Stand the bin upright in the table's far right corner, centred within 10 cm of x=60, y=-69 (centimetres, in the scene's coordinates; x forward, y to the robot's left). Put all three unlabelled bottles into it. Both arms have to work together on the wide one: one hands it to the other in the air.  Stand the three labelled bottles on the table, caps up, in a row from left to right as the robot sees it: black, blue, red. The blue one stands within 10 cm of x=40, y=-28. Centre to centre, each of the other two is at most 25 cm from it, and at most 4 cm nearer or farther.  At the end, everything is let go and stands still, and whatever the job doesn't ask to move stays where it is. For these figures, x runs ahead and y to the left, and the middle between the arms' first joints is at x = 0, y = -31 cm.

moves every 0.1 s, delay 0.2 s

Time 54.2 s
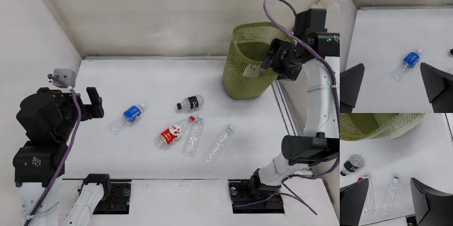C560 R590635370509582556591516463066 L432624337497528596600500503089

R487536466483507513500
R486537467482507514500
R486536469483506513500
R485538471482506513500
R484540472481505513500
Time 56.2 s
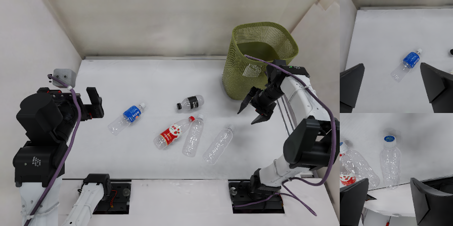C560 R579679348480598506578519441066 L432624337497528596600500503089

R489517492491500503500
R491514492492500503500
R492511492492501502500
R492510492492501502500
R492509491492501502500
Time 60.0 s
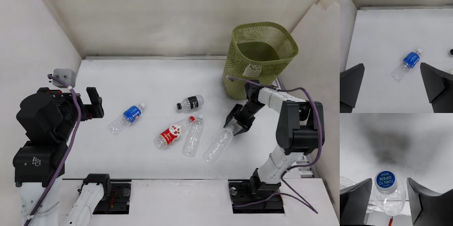C560 R570708347476597495577516438029 L432624337497528596600500503089

R500504504501500500472
R501503503501500500472
R501503503501500499472
R502502503
R502502503
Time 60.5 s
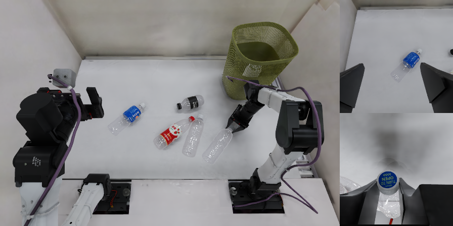C560 R570708347475597494577517438029 L432624337497528596600500503089

R502502503
R502501502
R501501502
R501501502
R501501502
R501501502
R501500502
R501501502
R501500502
R501500502
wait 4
R501491501
R501483501
R502465500503500499490
R502447500506500499490
R503425498512500498490
R501409493517500499490
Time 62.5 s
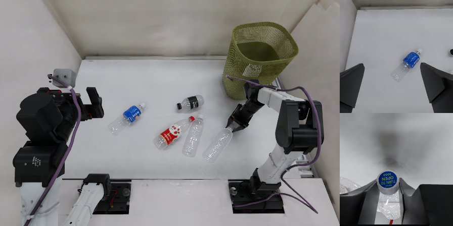C560 R571707350478597498577516439029 L432624337497528596600500503089

R499426487511500500490
R500428485512499500490
R500431484512499499490
R501424487516498498490
R501413492522497497490
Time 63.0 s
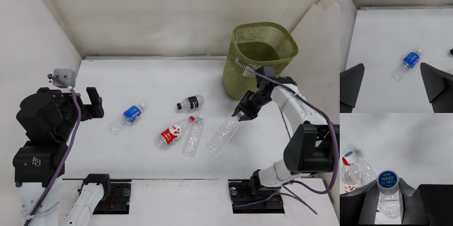C560 R572684353481596519578527443029 L432624337497528596600500503089

R501411496524496497490
R501416497523494496490
R501422499522493495490
R501424500522492494490
R501423502523491493490
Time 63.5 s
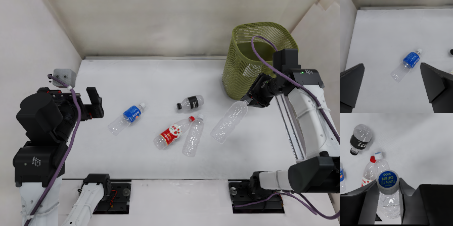C560 R574655357486586549580539454029 L432624337497528596600500503089

R502421503524491493490
R502421505525490492490
R502424506524490491490
R502428510524490490490
R503430514524490490490
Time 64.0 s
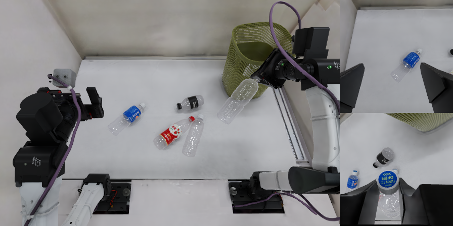C560 R576624365489565575586544474029 L432624337497528596600500503089

R503430516525490489490
R504427518527490489490
R505427519528490488490
R505428520528490487490
R506431522528490486490
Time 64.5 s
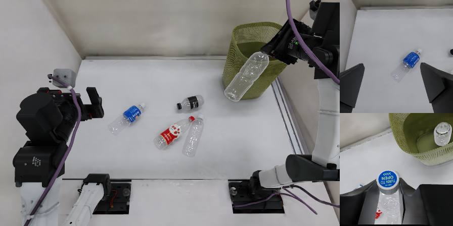C560 R577604373490546588591540490029 L432624337497528596600500503089

R506434523528489485490
R508442526527488483490
R509447528527488481490
R510457530525488479490
R509465530523488478490
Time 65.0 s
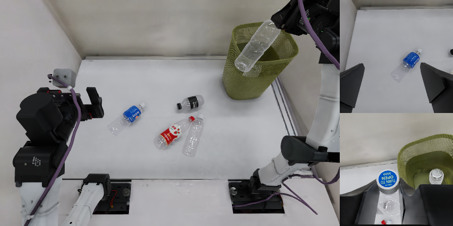C560 R581583388488518598597525507029 L432624337497528596600500503089

R506470522520489480490
R505473517518490481490
R503473510516491483490
R503474506515491484490
R503476504514492486490
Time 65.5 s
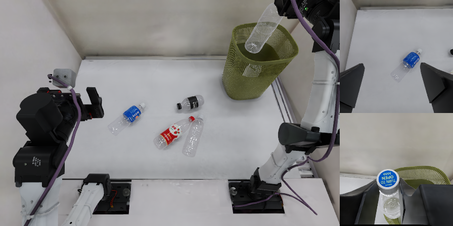C560 R585582402483508598598507516029 L432624337497528596600500503089

R502478500511493488490
R501480498510494490490
R500483497509494491490
R500485497508495491490
R501487497507495492490
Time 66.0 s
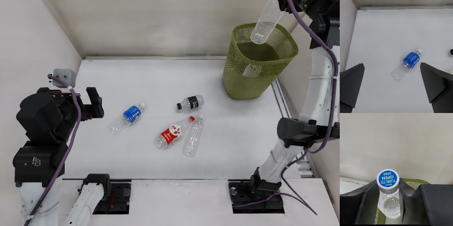C560 R586580408479500598598495521029 L432624337497528596600500503089

R501488497506495492490
R502491498506495492490
R501491496505495493490
R500487492505496494490
R499486490504496495490
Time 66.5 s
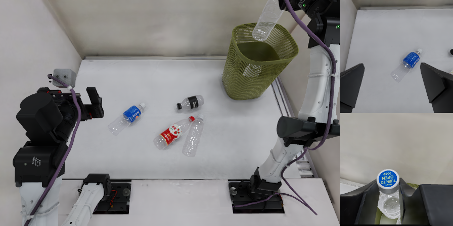C560 R587580411478498597597489522029 L432624337497528596600500503089

R499487490504496496490
R499487489504496496490
R498487488503496496490
R499487488503497497490
R498487488503498498490
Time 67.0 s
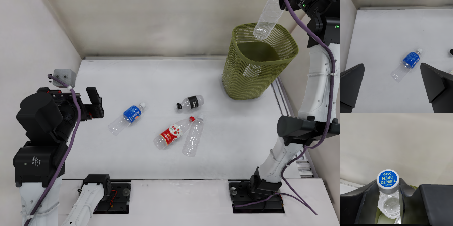C560 R587580411476498597596487523029 L432624337497528596600500503089

R497494492
R498498495
R499498495
R500498495
R500499496
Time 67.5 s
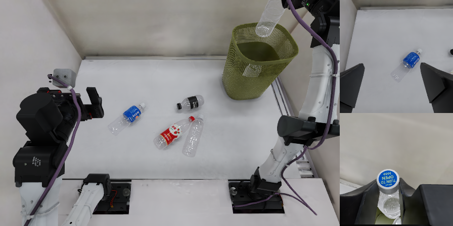C560 R587577410474495596596484525029 L432624337497528596600500503089

R500501498
R500504501
R501507503
R501507504
R501506503
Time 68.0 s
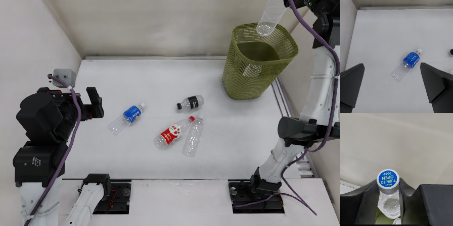C560 R587575408474494596596484525029 L432624337497528596600500503089

R501501502
R500500502
hold
R501507505498500500490
R501515508496500500490
R502528515493501500490
R503541521489501500490
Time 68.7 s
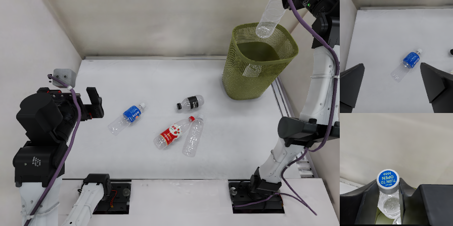C560 R587577408474496596596485525029 L432624337497528596600500503089

R504541521490502500490
R505541521490503499490
R506547524489503499490
R505547525489503499490
R503552527488503499490
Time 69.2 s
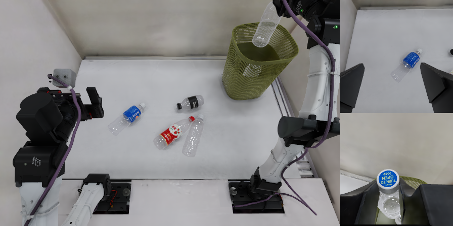C560 R588588412475506597596489525029 L432624337497528596600500503089

R502559530486503499490
R501563530485502499490
R500563528486502499490
R500562525486502499490
R499561524487502499490
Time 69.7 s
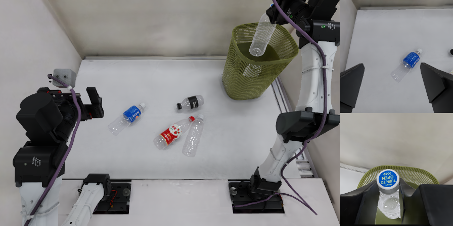C560 R590605420479520596597492523029 L432624337497528596600500503089

R497557524488502499490
R496559523488502500490
R496560523488502500490
R496561522488502501490
R495560522489502501490
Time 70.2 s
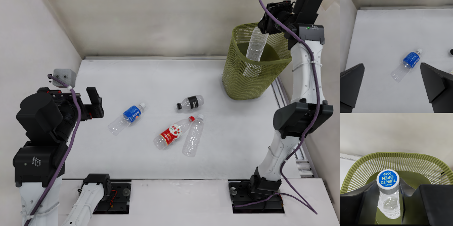C560 R591623426482534592598496521029 L432624337497528596600500503089

R494560521490502502490
R492559520490502503490
R491556520492502503490
R491549519493502503490
R492537516496502503490
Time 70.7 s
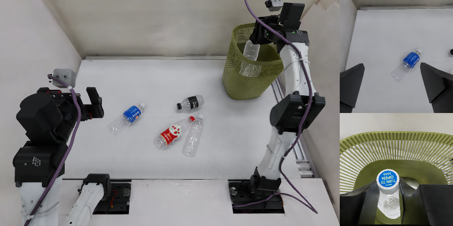C560 R590643431483546587598500519029 L432624337497528596600500503089

R492532514497502503490
R493528513498501502490
R493527512498501502490
R492528512
R492527511498501502490
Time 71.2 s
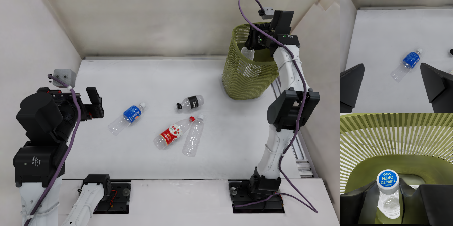C560 R590652433484550585598502517029 L432624337497528596600500503089

R492525510
R493522510498500502490
R493522510
R494522509
R494519509
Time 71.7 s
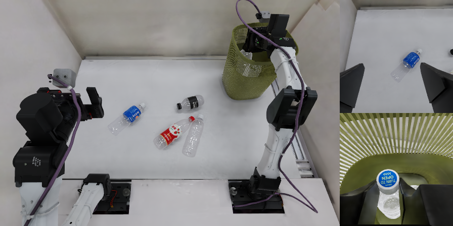C560 R589658435484553583599504517029 L432624337497528596600500503089

R494515508500501501509
R494513508
R494512507500500501514
R493513507
R493513506499500501516
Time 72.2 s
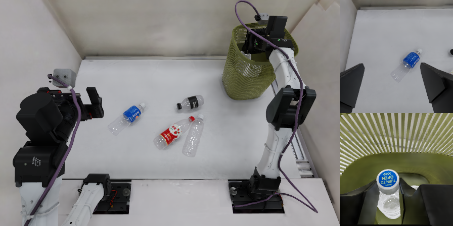C560 R589659435484553583599504516031 L432624337497528596600500503089

R493513506499500501507
R494514505498500501505
R496511503
R499507501
hold
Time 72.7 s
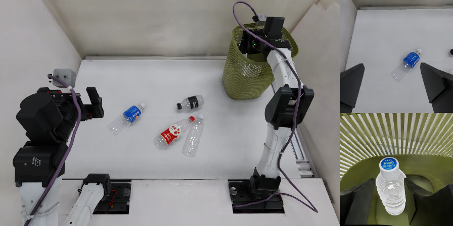C560 R587663437483554583598505517047 L432624337497528596600500503089

R502496500
R501496500
R501496500
R501496500
R501496500
R501496500
R501496500
R501496500
R501496500
R501496500
R501496500
R501496500
R501496500
R501496500
R501498499
hold
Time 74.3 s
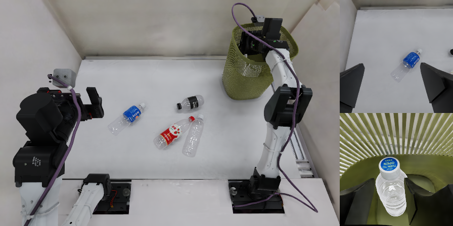C560 R587663437483553583598505517047 L432624337497528596600500503089

R501501498
R500501498
R501493495500499500500
R502484492501498499500
R504466484502495497500
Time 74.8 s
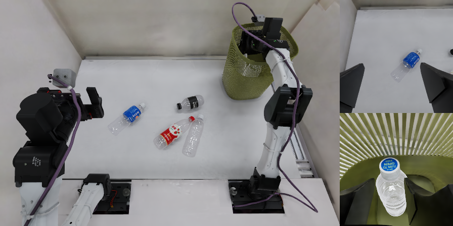C560 R587663437483554583598505517047 L432624337497528596600500503089

R504448477504492495500
R504426467507487492500
R502433471507488494500
R499429465507485492500
R493434458506482490500
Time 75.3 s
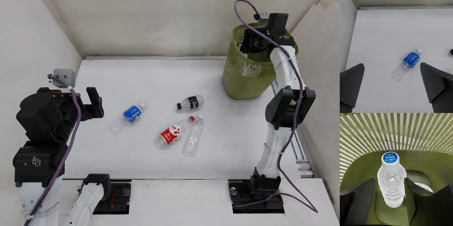C560 R589655432482555582598502521047 L432624337497528596600500503089

R489439450505479487500
R483443441504477484510
R478443437505475482510
R473453439505475482515
R471467443504475482508
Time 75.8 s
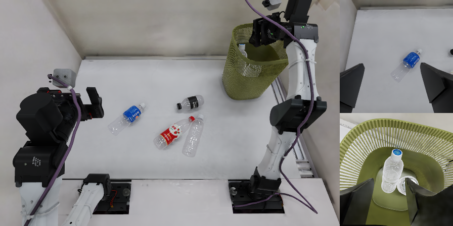C560 R587632419474552582592488537053 L432624337497528596600500503089

R473483455501479486506
R468498459498478485507
R466510461496478484507
R473515470495482487505
R471515466496481485507
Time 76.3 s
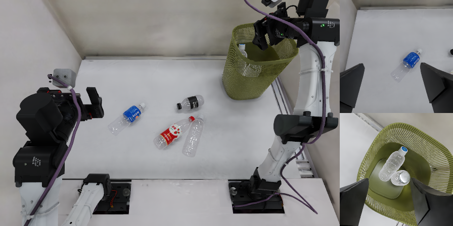C560 R580618401466553578576467556070 L432624337497528596600500503089

R473511465498480484507
R479512470498484486505
R476514468498483485507
R477517467498482483506
R481518473497485486505
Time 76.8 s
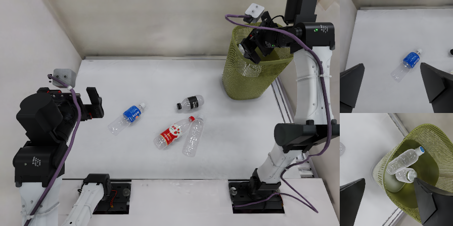C560 R571621391460560569559459570078 L432624337497528596600500503089

R478519470498484484506
R479521469498483483506
R483521473497486485500
R480519471498484484500
R481521470498484483500
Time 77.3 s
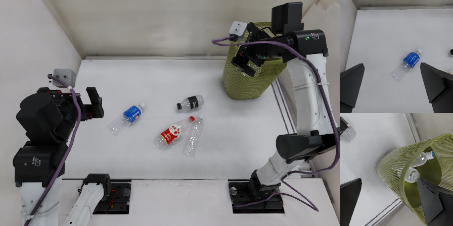C560 R561627379459569559535452580088 L432624337497528596600500503089

R485523474497486486500
R482524470497484484500
R483524470498484483500
R486523474497486485500
R483524470497484484500
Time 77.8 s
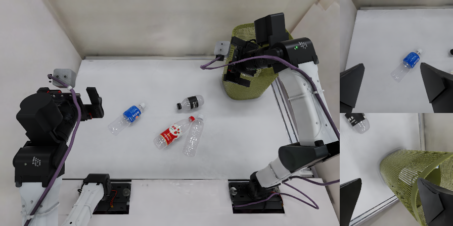C560 R555632370462576553513448584088 L432624337497528596600500503089

R485525470497484483500
R488524473497487485500
R484525469497484484500
R486526469497484483500
R490524473497486485500
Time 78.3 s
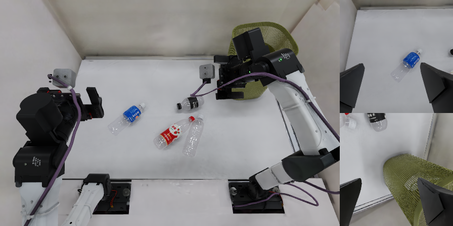C560 R547638362465582545492449586088 L432624337497528596600500503089

R487527470497484484500
R488528469498484482500
R491525473498487484500
R488526470498485483500
R490527470498484482500
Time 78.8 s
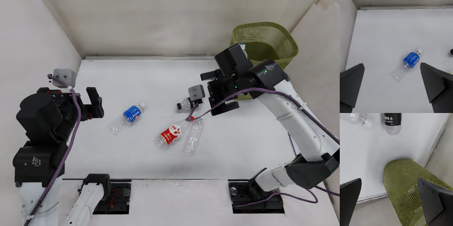C560 R539645350471588538465454582088 L432624337497528596600500503089

R495526474498487484500
R491528470497484483500
R493528470498484482500
R496525474498487484500
R493528470498484482500
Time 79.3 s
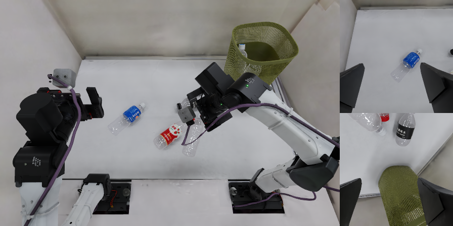C560 R534652342479592534446460574088 L432624337497528596600500503089

R494530471498484480500
R497528475498486482500
R495533472498484480500
R496538473498484478500
R498535477498487480500
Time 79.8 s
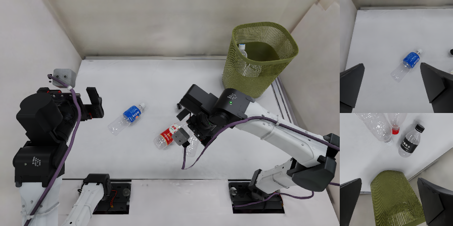C560 R528657333484594532430467563088 L432624337497528596600500503089

R495539474498485479500
R496539475499485478500
R499535478499486480500
R498537479499486481500
R502535485500488483500
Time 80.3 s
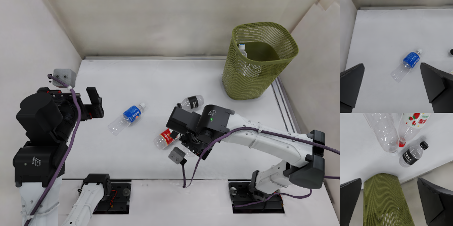C560 R523666324494595530416479550088 L432624337497528596600500503089

R502534487500489484500
R501532488500490485500
R503525492500492488500
R505523494500494489500
R507521495500495490500
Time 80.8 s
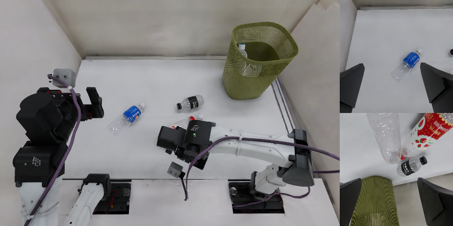C560 R520675318503596529409491539088 L432624337497528596600500503089

R507522495500495490500
R508524494500495490500
R508523495500495490500
R508523495500495490500
R507522495499495490500
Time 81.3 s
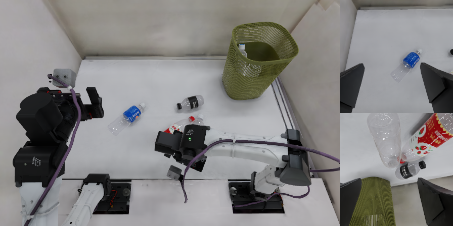C560 R519678318504595530408492537088 L432624337497528596600500503089

R508519495499495490500
R509516496499495491500
R510514496499496491500
R511514496499496491500
R511513496499497491500
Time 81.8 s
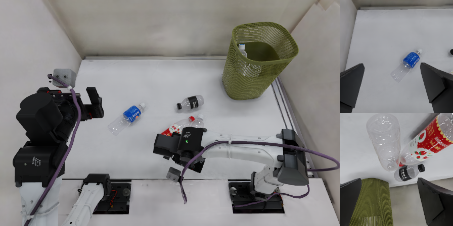C560 R518680318505595530407493536088 L432624337497528596600500503089

R511513496499497491500
R510512496500497492500
R508508497500498494500
R506503498500499497500
R503499500
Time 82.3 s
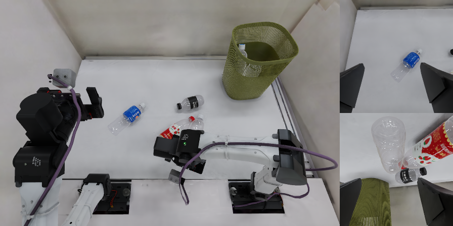C560 R521684316510595530406500533088 L432624337497528596600500503089

R502498500
R502499500
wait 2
R500507503
R500515506
R501528510
R499537514500502501500
R496541515501502502500
R493538515501502504500
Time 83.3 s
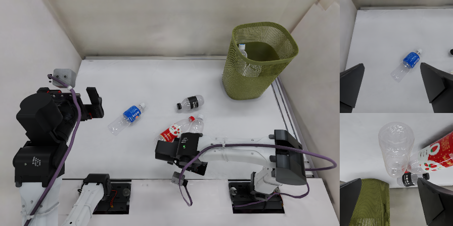C560 R523688316513595529405503532088 L432624337497528596600500503089

R491527511501501505500
R490521510502500506500
R490518509501500506500
R493519508501500504500
R494518508501501503500
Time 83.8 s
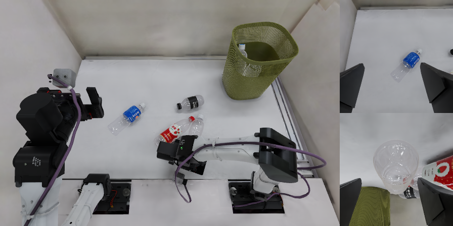C560 R524700319514595529406504533088 L432624337497528596600500503089

R494514507501501503500
R494511507501501503500
R495510507501501503500
R496511507501501503500
R497513506
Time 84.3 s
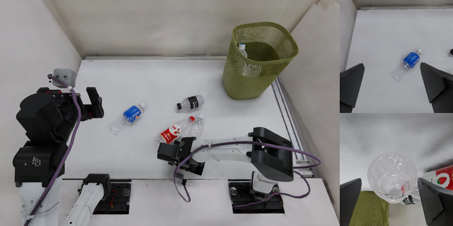C560 R523705320513595529405503532088 L432624337497528596600500503089

R497510506
R497507506
R496504506
R497503505
R498503504
